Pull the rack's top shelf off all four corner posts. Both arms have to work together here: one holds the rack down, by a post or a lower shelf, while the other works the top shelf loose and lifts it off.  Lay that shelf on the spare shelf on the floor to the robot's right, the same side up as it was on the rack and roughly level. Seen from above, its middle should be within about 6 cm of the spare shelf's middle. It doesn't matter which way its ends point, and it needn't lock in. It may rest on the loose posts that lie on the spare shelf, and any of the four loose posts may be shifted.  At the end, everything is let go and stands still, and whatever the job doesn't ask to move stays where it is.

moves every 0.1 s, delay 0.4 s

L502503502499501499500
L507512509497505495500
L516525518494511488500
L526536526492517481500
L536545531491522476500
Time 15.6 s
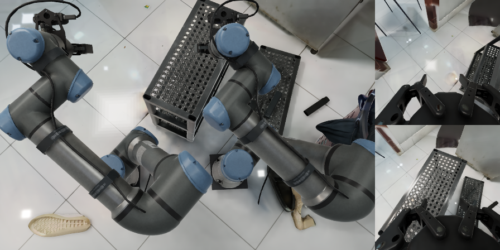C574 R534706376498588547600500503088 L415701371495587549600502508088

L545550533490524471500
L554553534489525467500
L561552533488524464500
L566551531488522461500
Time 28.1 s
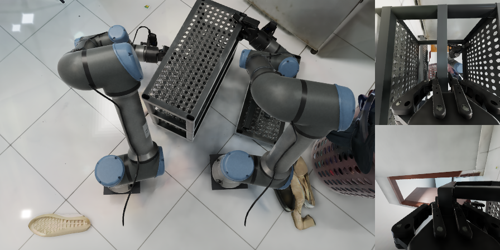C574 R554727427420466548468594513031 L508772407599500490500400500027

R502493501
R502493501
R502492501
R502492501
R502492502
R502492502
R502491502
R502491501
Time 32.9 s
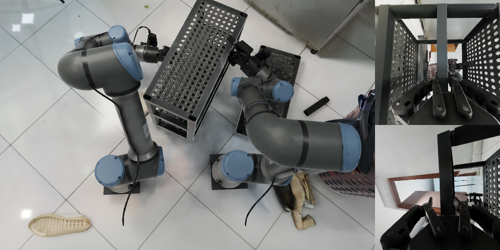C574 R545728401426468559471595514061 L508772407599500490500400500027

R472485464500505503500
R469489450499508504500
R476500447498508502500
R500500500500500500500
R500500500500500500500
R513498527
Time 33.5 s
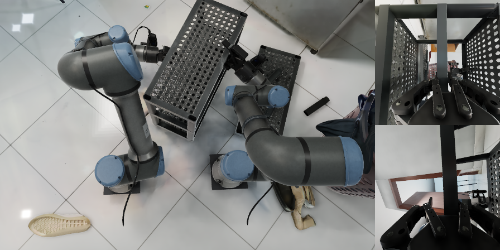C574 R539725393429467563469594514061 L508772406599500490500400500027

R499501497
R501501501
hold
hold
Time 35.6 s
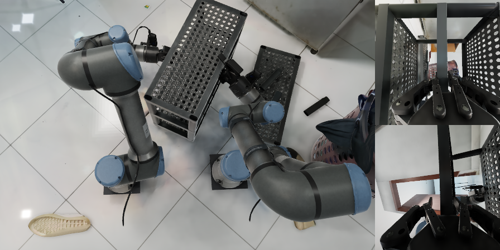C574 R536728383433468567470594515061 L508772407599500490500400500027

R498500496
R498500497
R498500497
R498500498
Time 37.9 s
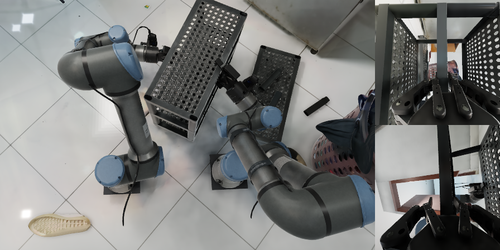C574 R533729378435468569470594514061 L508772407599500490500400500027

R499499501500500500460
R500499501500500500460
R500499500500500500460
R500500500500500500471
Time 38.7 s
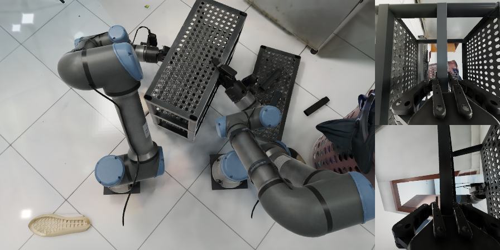C574 R532728379435467569469594515029 L508772407599500490500400500027

hold
hold
R500499500501499501490
R500498500501499502490
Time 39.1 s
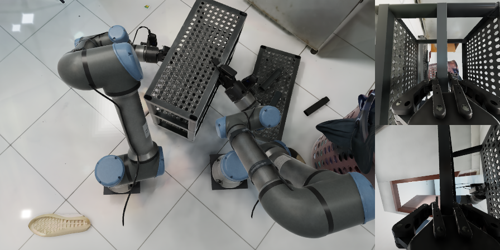C574 R532728379436467569469594516029 L508772407599500490500400500027

R500497500
R500497499
R500495500
R500494500
R500495500
R500495500
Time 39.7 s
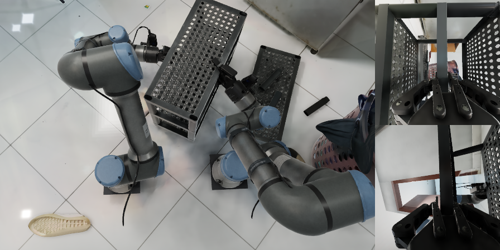C574 R532728379435466568468593516029 L508772407599500490500400500027

R500496500
R500496500
R500496500
R500496500
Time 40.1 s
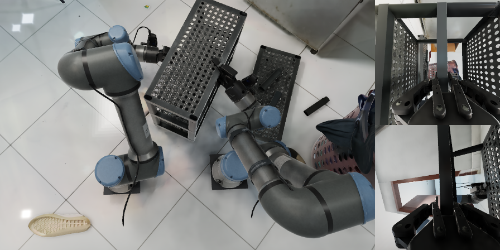C574 R533728379435467569468593515029 L508772406599500490500400500027

R500496500
R500496500
R500496500 L500500501500500500514
R500495500 L500500501500500500509
R500494500 L500500501500500500509
R500494501
R500496501
R500494500502500500490
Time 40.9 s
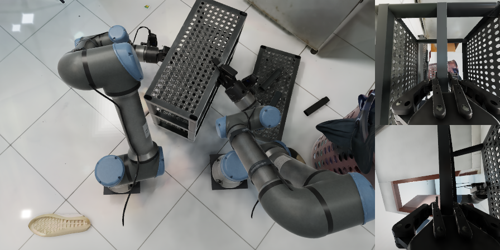C574 R533727379435467569468593515029 L508772406599500490500400500027

R500493500 L500501500500500500464
R500491500 L499501500500500500464
R500490501501501499490 L499501501500500500465
R500500500500500500490 L500500500500500500474
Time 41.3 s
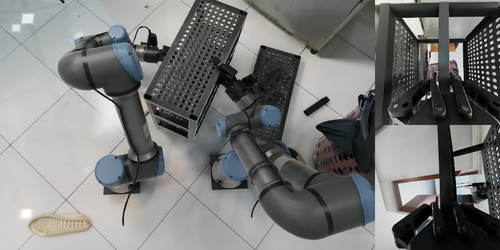C574 R532726379435466568468593515029 L508772406599500489500400500036

R500500500500500500490 L500500500500500500474
R500500500500500501471 L501499499500500500474
R501495499501500500472 L500499500
R501499500500500500472
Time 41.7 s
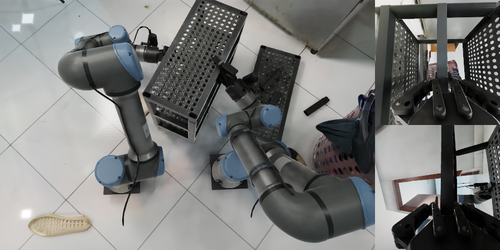C574 R532724379435466568468593517029 L508772406599500489500400500027

hold
L500499499500500500514
L500499499500500500509
R500499501 L500499500500500500509
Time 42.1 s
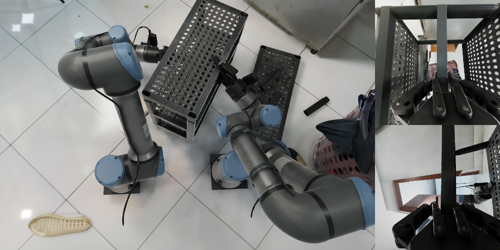C574 R532724378435465568468593517028 L508773407599500490500400500027

R500498500
R500496500
R500496500500500499490
R499494500 L500500500500500500465
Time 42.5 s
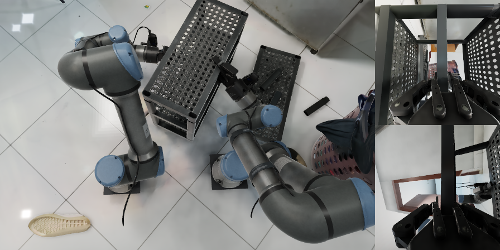C574 R533724378435466568468593517028 L508773406599500490500400500032

R500493500 L500500500500500500465
R500492500 L500500500500500500465
R500493500 L500500500500500500474
R500496499 L500500500500500500474
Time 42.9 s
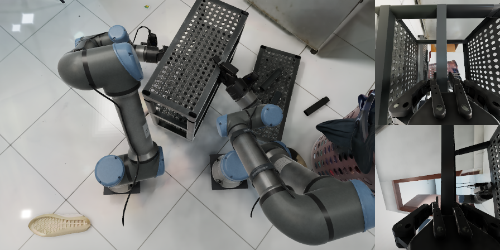C574 R533723379435466568468593516028 L508772407599500490500400500035

R500496500 L500500500500500500474
R500497500
R500495500
R500496499
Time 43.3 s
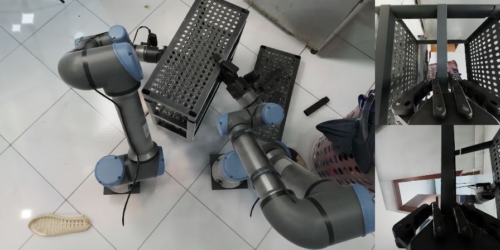C574 R533720379435466568469594517028 L508772407599500490500400500027

R500496500
R500497500
R500497500
R500497500
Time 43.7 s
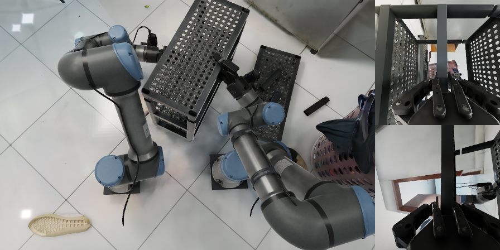C574 R533719378435466568469594517028 L508772407599500490500400500027

R500497500
R500497500
R500497500
R500497500
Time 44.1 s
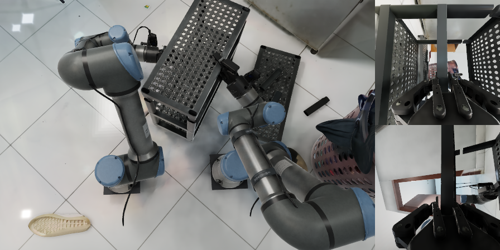C574 R533717378435466568469594517028 L508772407599500490500400500027

R500497500
R500498499
R500498500
R500497500
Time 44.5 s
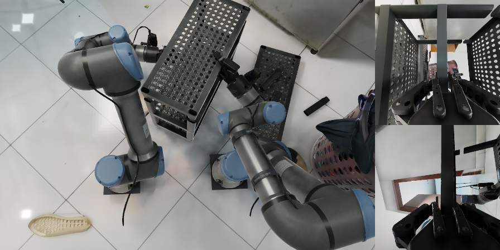C574 R533716379435466568469594517028 L508772407599500490500400500027

R500497500
hold
hold
hold
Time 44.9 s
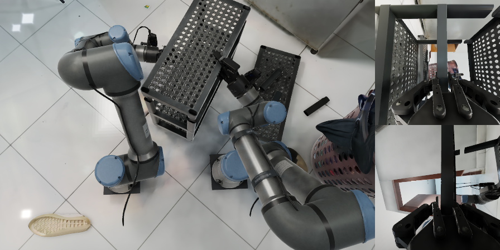C574 R533715379435466568469593517028 L508772407599500490500400500027

hold
R510502505499503501490
R537506519498513504490
R578512534497525508490
R619519537496537512490
R649524525497543515490
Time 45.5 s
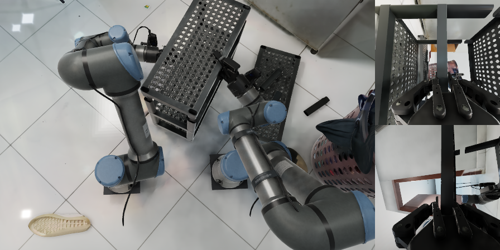C574 R533715379435466568469593517028 L508772407599500490500400500027

R602516510499529510490
R607518494500529510490
R617519477501533511490
R604519477501530510490
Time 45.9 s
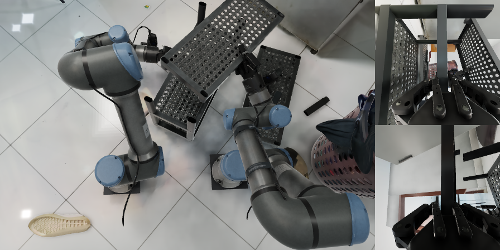C574 R557718388458464583466591523028 L508772407599500490500400500027

R585516468502525508490
R573514464503521507490
R575515461502522508490
R529507481501509504490
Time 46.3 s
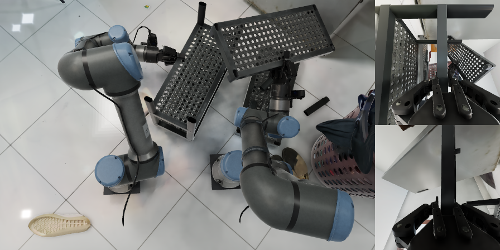C574 R608726385510461591466585540028 L508772407599500490500400500027

R506502495
hold
hold
hold
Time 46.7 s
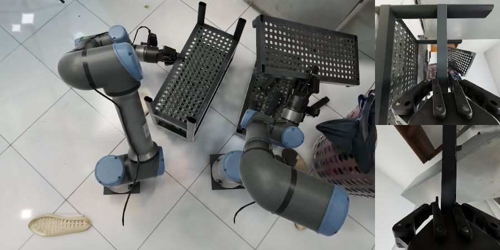C574 R633730373536460584471581551028 L508772407599500490500400500027

hold
R499510500497500497490
R496534499490500491490
R490566495481499484490
R484588488475497480490
R479592481474495480490
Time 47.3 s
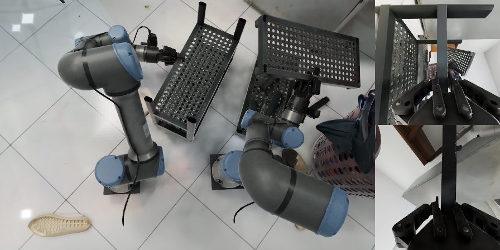C574 R633731373537461584471581551028 L508772407599500490500400500027

R477579478478494483490
R482553482486496489490
R491524490494498495490
R498506497
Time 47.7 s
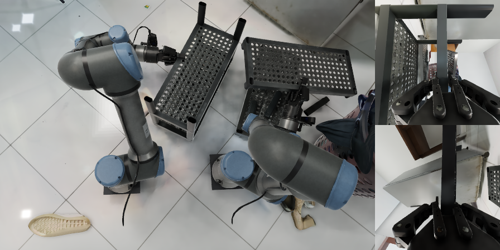C574 R629755370529476593487595529027 L508772407599500490500400500027

hold
hold
hold
R502502506499500500490
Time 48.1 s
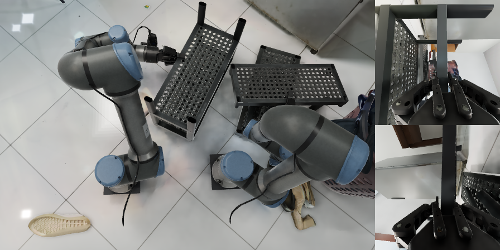C574 R623772365522488597498599512027 L508772407599500490500400500027

R503503511498500499490
R504505515497500499490
R504505515497500499490
R504505516497499499490
R504505515497499499490
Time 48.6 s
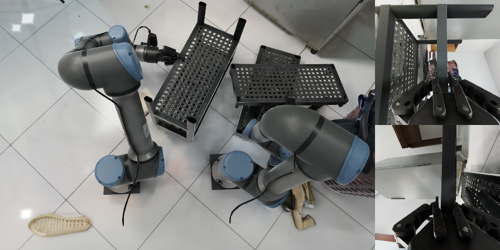C574 R624772366522489597499599512027 L508772407599500490500400500027

R503507514497499499490
R502509513496500499490
R502511513496500499490
R502511513496500499490
